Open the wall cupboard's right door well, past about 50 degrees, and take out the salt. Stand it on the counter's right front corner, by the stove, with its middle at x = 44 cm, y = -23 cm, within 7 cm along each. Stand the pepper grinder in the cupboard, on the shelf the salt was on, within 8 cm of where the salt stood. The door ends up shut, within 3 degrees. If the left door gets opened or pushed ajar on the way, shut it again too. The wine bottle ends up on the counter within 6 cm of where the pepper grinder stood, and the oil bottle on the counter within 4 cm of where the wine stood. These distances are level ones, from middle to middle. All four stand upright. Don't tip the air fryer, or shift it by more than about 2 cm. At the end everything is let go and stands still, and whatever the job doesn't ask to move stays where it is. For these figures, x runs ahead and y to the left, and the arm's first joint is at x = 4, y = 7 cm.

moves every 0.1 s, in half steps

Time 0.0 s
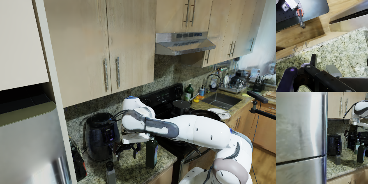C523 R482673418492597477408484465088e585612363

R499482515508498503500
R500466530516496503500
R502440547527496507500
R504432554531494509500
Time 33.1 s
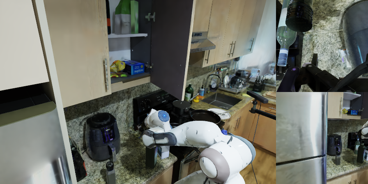C523 R502677501465568564412500452084e579611362

R450524461499514497500
R452524462501514498500
R454526461501514498500
R453526458502514501500
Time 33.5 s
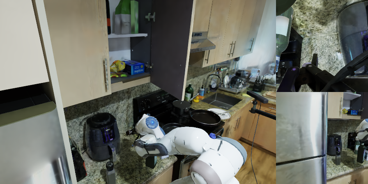C523 R491681492471569567408500460084e568612356

R455526459504514501500
R458528458506514500500
R460530456506514500500
R460530456508514501500
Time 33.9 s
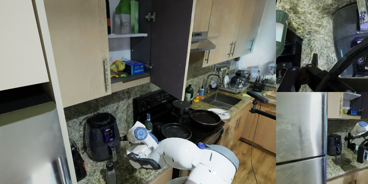C523 R480686482477565572405500469084e558617346

R461530455509514503500
R463532455512512502500
R465534454512510502500
R467534455514510503500
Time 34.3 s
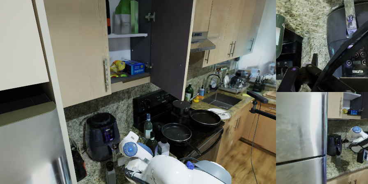C523 R471692472481559579403501476084e551627334

R467534455516510503500
R469536455518510504500
R472538454518508504500
R472536454518506504500
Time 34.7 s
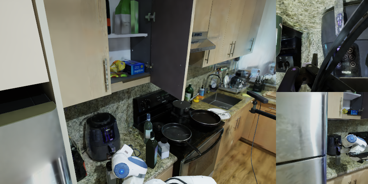C523 R463698461483547586402500480084e546643322

R472536452520506503500
R474538453520504503500
R477536456520504505500
R488524473511502504500
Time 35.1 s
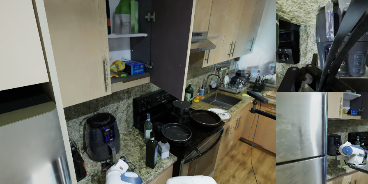C523 R458705452483534592402501482084e547661313

R493520478510502501500
R491518482510500501500
R490520480512500502500
R495516483509502503500
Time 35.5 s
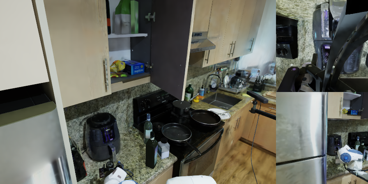C523 R455708447482527595402501481084e549671310

R500512489
R498510493502502501500
R500510494504500499500
R500510494506500500500
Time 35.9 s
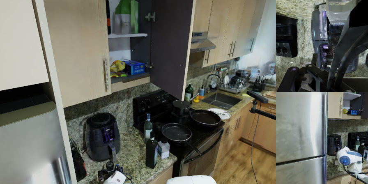C523 R454710445482524595402501481084e551674309

R501510492506500502500
R499510491504502501500
R501506496
hold
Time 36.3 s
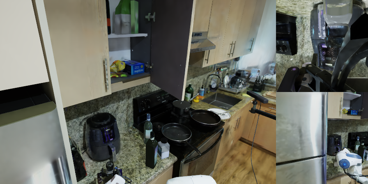C523 R453711443481521596402501481084e552678308

R505502504
R505502504
R505502504
R503502503
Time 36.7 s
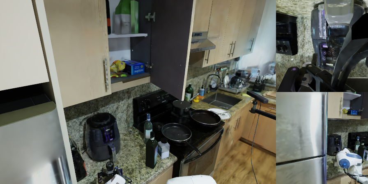C523 R454711444482521596402501481084e552678308

hold
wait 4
R496508511
R494514523
R490522541502498501493
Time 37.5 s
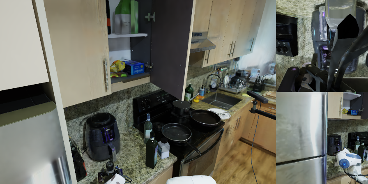C523 R453713447482522596402501481083e548679309

R489524545501498503493
R491516531502500501495
R493512521500500500494
R492508516500500500494
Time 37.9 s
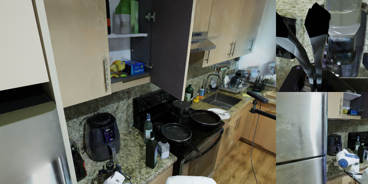C523 R452717453482522596402501481073e540681311

R497512522500500500495
R495512521
R493506513
R497504509
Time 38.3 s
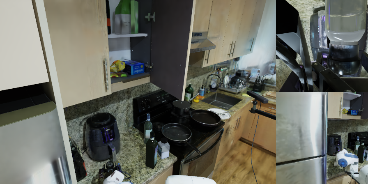C523 R451719457482522596402501481071e535681312

R497504509
R497506514
R495506515
R497504509
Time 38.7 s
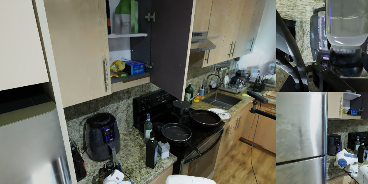C523 R450720459482522596402501481071e533682313

R499502504502500501460
R501498498502500501460
R501498498502500501460e503496499
R501498498502500501460e502494501
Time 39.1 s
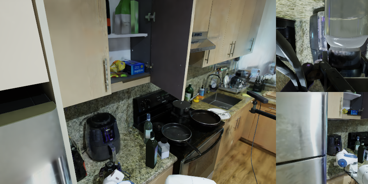C523 R450721459482522596402501481053e532683313

R501498498502500501460
R501498498500500500460
R500498500500500500460
hold
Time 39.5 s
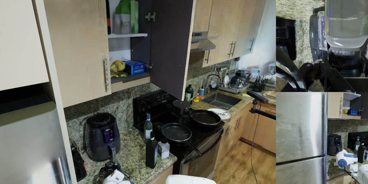C523 R450721459482521596402501481053e532682313

hold
hold
hold
hold
hold
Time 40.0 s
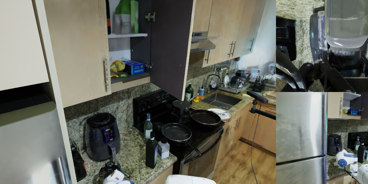C523 R450720459482521596402501482053e532681313

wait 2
R501474503
R502448507
R507414515
R510402520
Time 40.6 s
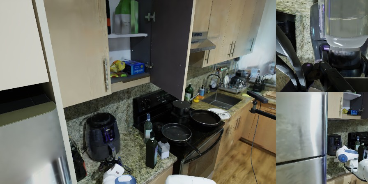C523 R451708462482521596402500482053e532675314

R514392526
R512394527
R514394528
R511392529
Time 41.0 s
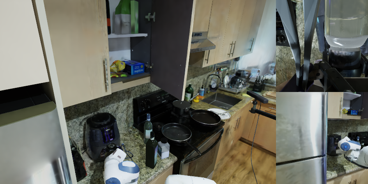C523 R454686468482521596402500482053e532663317

R513392530
R510392531
R512394532500498500490
R513394530
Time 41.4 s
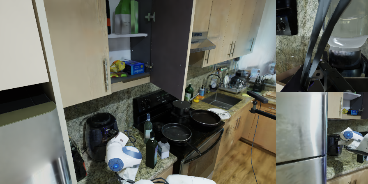C523 R457663475482521596402500481053e534651321

R514392528
R514392528499498497490
R514392528499496497490
R514394526
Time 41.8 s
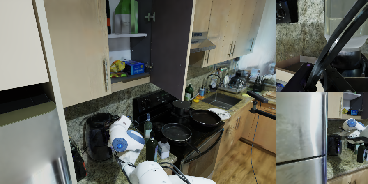C523 R461641481480521596402500480053e537639328

R515394524500494500490
R513394524
R514394526498492499490
R512392527498492499490
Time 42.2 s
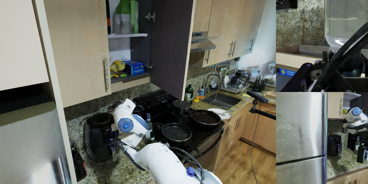C523 R465619488476521595403500476053e543628335

R510392527498490499490
R507394528499490497490
R505392527499488497490
R505392529498486499490
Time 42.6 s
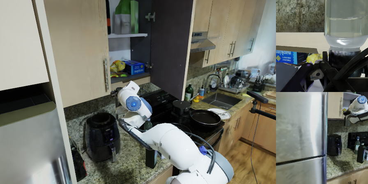C523 R468597495470521593405500469053e551618347

R504392531500486500490
R500394532500486500490
R497392533498486499490
R497392533498484499490
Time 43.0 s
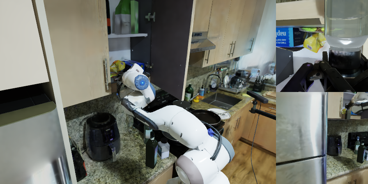C523 R470575503462521590408500461053e558610361

R498392537498484499490
R496396541498482499490
R489404549498480499490
R485410554500480500490
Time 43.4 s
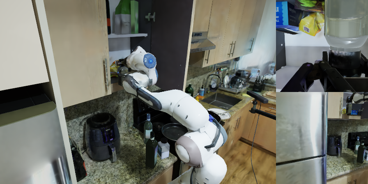C523 R470555514452521585413500451053e560606379

R479442554500484500490
R475466548500486500490
R469490546500488500490
R465498551500488500490
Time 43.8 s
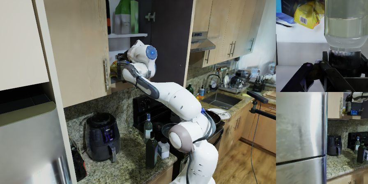C523 R467551526446522581417501445053e556606394

R461506550499490502490
R463502540499494502490
R471498524
R474500514
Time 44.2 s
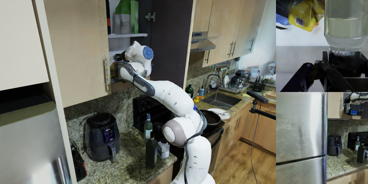C523 R461553536444522580418500442053e552607405

R479504512
R482504510
R483500507502496501490
R484500503
